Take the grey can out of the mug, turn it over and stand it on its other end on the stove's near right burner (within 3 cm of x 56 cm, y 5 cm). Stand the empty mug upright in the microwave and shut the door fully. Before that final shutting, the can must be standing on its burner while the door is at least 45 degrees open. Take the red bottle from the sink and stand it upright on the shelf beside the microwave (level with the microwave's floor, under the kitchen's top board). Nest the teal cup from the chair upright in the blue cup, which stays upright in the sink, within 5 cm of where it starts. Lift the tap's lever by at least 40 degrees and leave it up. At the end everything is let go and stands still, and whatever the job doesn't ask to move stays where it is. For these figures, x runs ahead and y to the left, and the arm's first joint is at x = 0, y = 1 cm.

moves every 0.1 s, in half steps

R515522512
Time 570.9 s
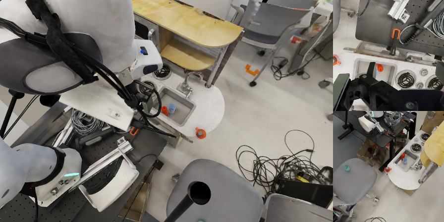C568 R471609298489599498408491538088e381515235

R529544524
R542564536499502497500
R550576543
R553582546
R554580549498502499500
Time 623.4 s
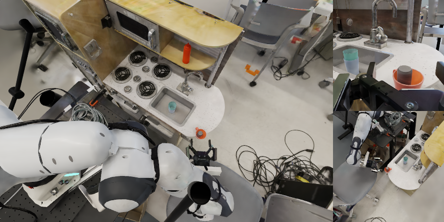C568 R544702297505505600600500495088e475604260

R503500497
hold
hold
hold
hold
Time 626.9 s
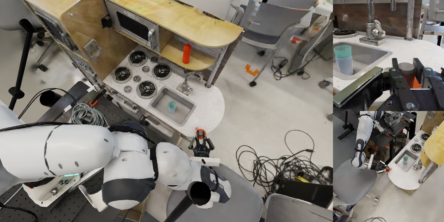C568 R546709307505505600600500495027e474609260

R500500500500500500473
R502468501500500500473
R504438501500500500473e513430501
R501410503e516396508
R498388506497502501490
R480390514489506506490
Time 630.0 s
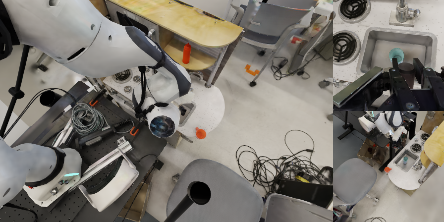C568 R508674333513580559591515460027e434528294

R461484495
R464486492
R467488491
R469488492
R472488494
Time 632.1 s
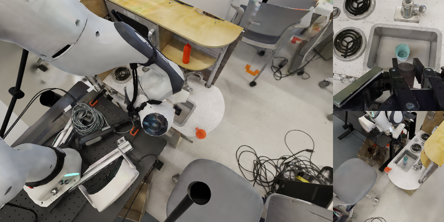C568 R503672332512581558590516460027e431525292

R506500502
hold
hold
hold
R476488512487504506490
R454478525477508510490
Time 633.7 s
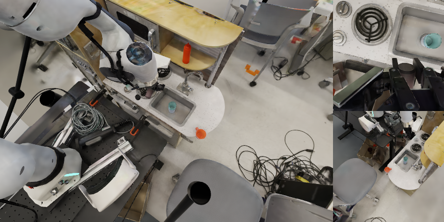C568 R483671351501597526593508464027e417523299

R464568548496450499490
R468576554497444497490
R473580558499444497490
R477580560501444496490
R480580561501444496490
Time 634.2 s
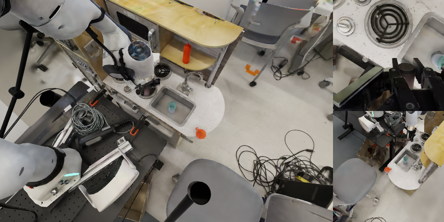C568 R475684361495597522600505498027e420532310

R481580559503442497490
R481580559503442497490
R481580559503442497490
R481578559501442496490
R481576559501444496490
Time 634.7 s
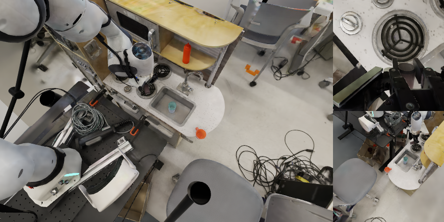C568 R471698372491598520595503532027e424542319

R488558542501458496490
R487552538501460498490
R489546532501462498490
R489542532501464498490
R487536527501470498490
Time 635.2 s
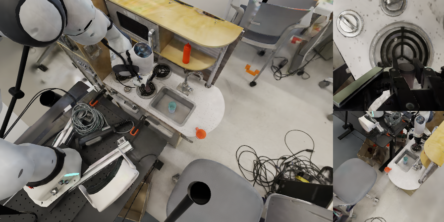C568 R468706379489598517586501551027e426551324

R491534518500478500490
R493532508500484500490
R495528502500488500490
R496522500501492503490
R496520500502492501490
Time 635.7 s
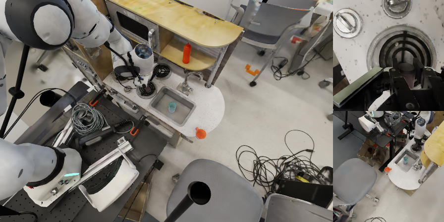C568 R468711381488598516583501556027e426555327

R496520500502494501490
R496520500502494501490
R498520499
R500516500
R500510500
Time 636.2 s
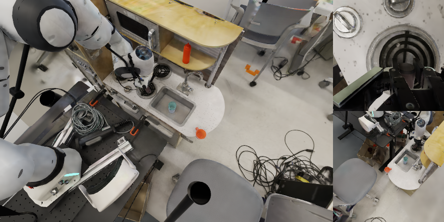C568 R468714381488598516583501556027e427557328

R500506500
R497504501
R497504501
R496504500
R498504499
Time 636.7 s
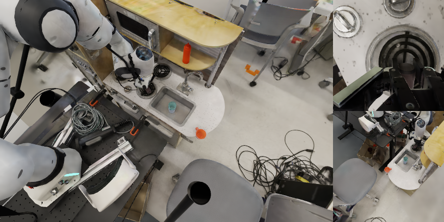C568 R468714381488598516582501558027e427558328

hold
hold
hold
hold
hold
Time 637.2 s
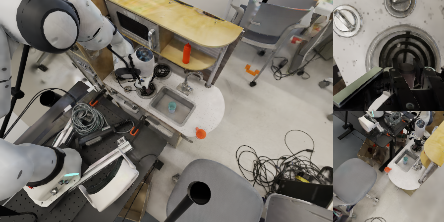C568 R468715381487598517581501558027e428558327

hold
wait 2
R500500500500500500517
R500500500500500500517
R500498500500500500517
R500498500500500500510
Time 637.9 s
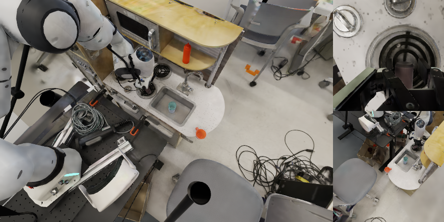C568 R467715381487598517581501558043e429558327

R505500493513500510500
R508502486527500519500
R515502478537500527506
R527502470541500531506
R520498478531500525500
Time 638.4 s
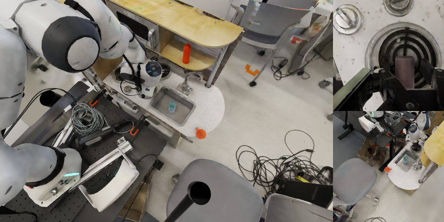C568 R470715378477592533582500558050e442559318

R510498487531498525500
R497498497528498522500
R489500502528498522500
R492502499528498522500
R498504495530498522500
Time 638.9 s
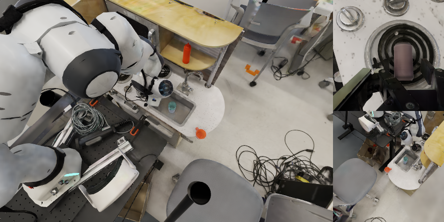C568 R472715375466581548582500558050e454561308

R501504492531498525500
R500502494524498520500
R498502499515498512500
R491500505508498507500
R485498511504498506500
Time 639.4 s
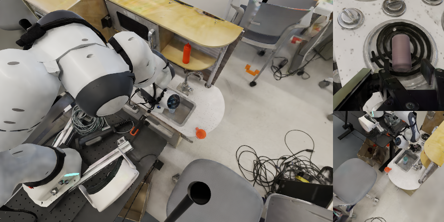C568 R474716373461572557582499557050e460565302

R483496511502498505500
R485498505
R490500498
R494502498
R497502497
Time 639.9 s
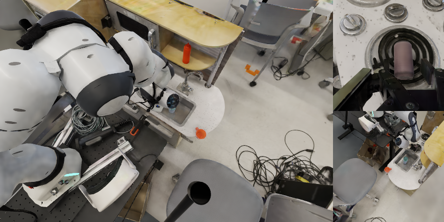C568 R472715375459570558581500558050e460565302

R500502496
R501502496
R501502496
hold
hold
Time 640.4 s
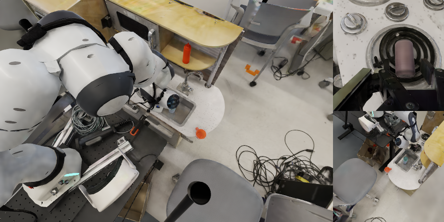C568 R472716374459570558581500558050e460566302

hold
hold
hold
hold
hold
R500498500500500500460
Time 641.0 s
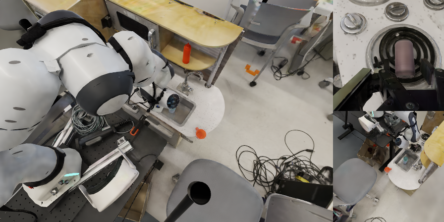C568 R472716374459571557581500558049e460566302

R500498500500500500460
R500498500500500500460
R500498500500500500463
R500498500500500500472
R500498500500500500473
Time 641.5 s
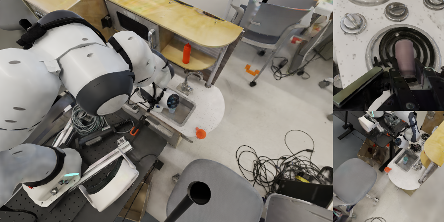C568 R472716374459571557581500558027e460565302

R491480512506488491473
R484460524514476482473
R476442534519466473490
R470430538523460468490
R474444522536436447490
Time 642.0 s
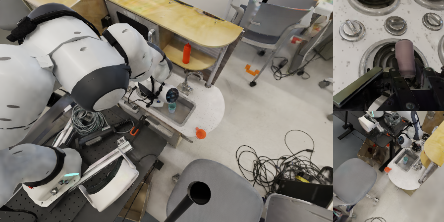C568 R471711380458570558574489567027e458563303

R480462503547414428490
R488482487554402416490
R491492479541424434490
R495496479544420431490
R497496480550410423490
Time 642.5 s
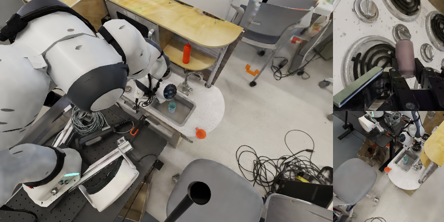C568 R468707382458570558515442580027e458560301

R498496484558396411490
R497498486562390406490
R496500488565386405490
R498502489568384404490
R499504491568384402490
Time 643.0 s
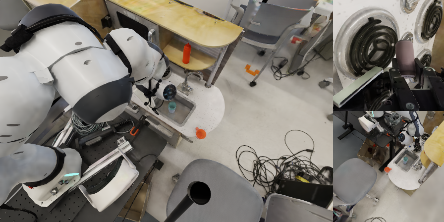C568 R468706381458570558442430542027e461561297

R501504492568384402490
R500504494568384402490
R502502494568384402490
R501500496568386402490
R503506497549420429490
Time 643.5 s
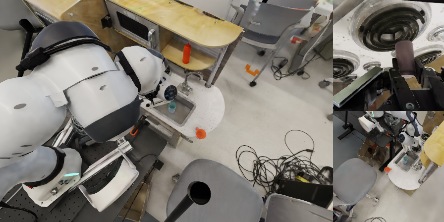C568 R468707380457570557412482456027e466564289

R503510499532452457490
R503512499516476476490
R504514501510488485490
R507514505507492488490
R510514506507494488490
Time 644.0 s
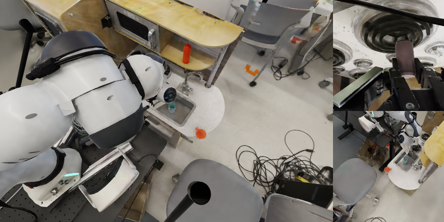C568 R467709379457570557418495444027e468567287

R512508507506496490490
R514504508506496490490
R516500508506496491490
R516500508506496491490
R514500508506496491490
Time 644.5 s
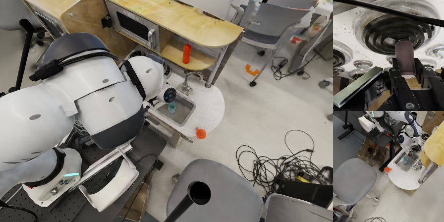C568 R467710379457570557418496443027e468568287

R510500506505498493490
R507500505504500495490
hold
hold
hold
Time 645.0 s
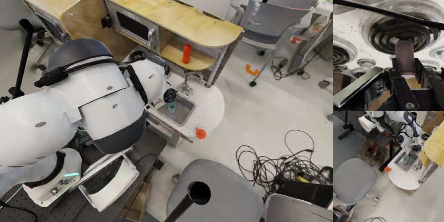C568 R468710380459570558418500442027e469570285

hold
hold
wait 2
R499500497498500499534
R499500497498500499533
R499500497498500499533
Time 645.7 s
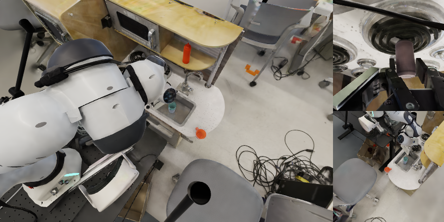C568 R469710380459570558418500443040e469569285

R499500497500500500525
R512462481499500502516
R525426465499500504508
R534390457495506513500
R533362453491508522500
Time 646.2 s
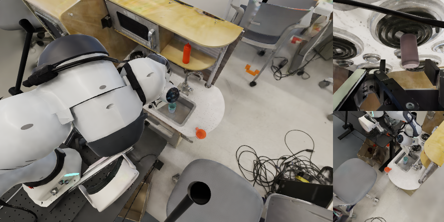C568 R473703379459569560417499444061e468564283

R528350457487512534500
R519352462483516538500
R510356469481518542500
R504360474483520545500
R498362478484522545500
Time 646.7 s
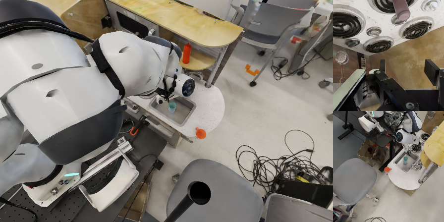C568 R479678377451563561414476455061e461548279

R497362480486524546500
R494362483489526545513
R490358487491530544513
R484356492496532543524
R476352495497534542515
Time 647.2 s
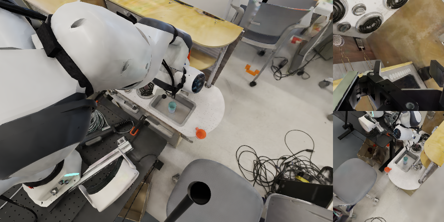C568 R480655378447552567417453471078e454538275

R477390493473548563513
R478430489448560585506
R481462488430568602500
R485478490424570606500
R488484491443554581500
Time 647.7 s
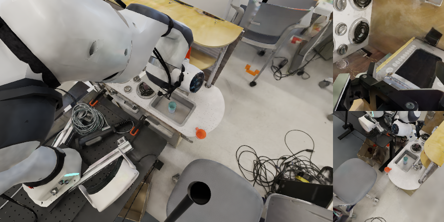C568 R478646377447548570450416520087e448531274

R491482494442556583500
R491478494434562592500
R492478493426568602500
R494476493443552579500
R495476496442556583500
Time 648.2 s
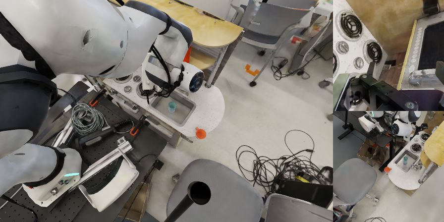C568 R478646377447548570510422562087e447531277

R494476498434562592500
R494476498428568601500
R494476498445552580500
R496476499442556583500
R498476499436562593500
